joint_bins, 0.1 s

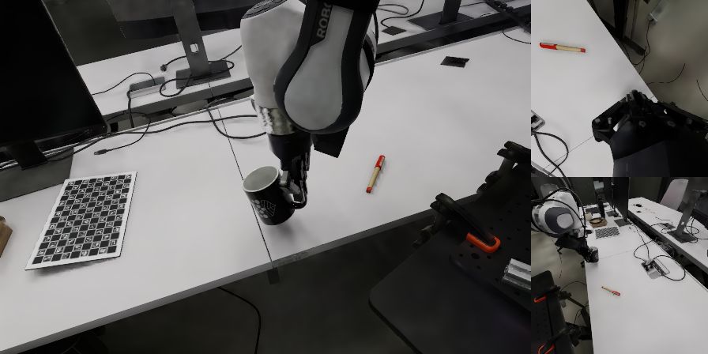R joints 21 28 4 -138 -8 162 1, 410 207 117, -7 -4 -100, -54 84 0, 16. Camera 49 470 572, 66 -35 -67, -57 -81 -13

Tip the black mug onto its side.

129 131 128 140 125 107 122 0
